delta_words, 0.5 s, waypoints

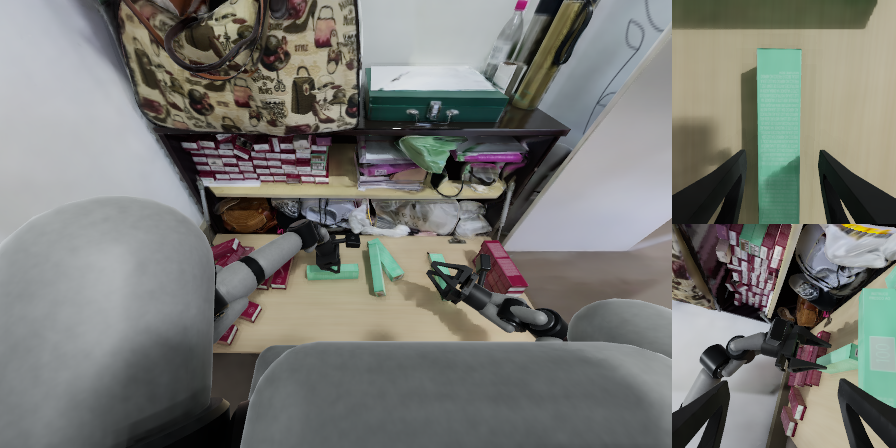R 260 535 347, -75 -3 66, 17 95 25, 69. L 1 650 441, 37 93 -3, 5 -5 -100, 46. Base. Camera 718, 0 72 70, 100 0 0

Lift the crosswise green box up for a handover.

R right 0 tipaway 0 open 1 L right 14 down 29 tipaway 0 open 2 B500500500
